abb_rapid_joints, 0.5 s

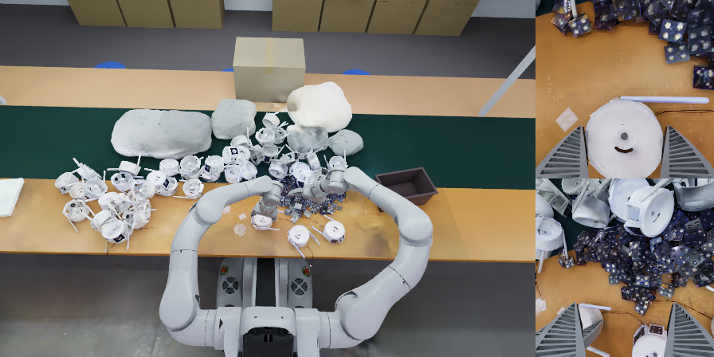R joints 32 -51 -130 -94 167 -33 -38, 586 -160 180, 27 28 -92, -17 -93 -33, 119. L joints -12 6 123 -65 -167 38 57, 549 20 52, 14 11 -98, -18 -97 -13, 103. Camera -92 16 1373, 55 -1 -83, 1 -100 2
T_ROB_R: MoveAbsJ [31.9,-51.5,-129.8,-93.9,166.8,-32.9,-38.4], vmax, fine, tool0;
T_ROB_R: g_MoveTo 119.0;
T_ROB_L: MoveAbsJ [-11.8,5.7,122.8,-64.7,-167.0,38.2,56.6], vmax, fine, tool0;
T_ROB_L: g_MoveTo 103.2;

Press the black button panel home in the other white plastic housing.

T_ROB_R: MoveAbsJ [30.7,-52.2,-128.5,-94.0,166.5,-33.1,-39.3], vmax, fine, tool0;
T_ROB_R: g_MoveTo 120.0;
T_ROB_L: MoveAbsJ [-11.4,4.5,124.9,-63.7,-166.9,37.6,54.6], vmax, fine, tool0;
T_ROB_L: g_MoveTo 63.5;
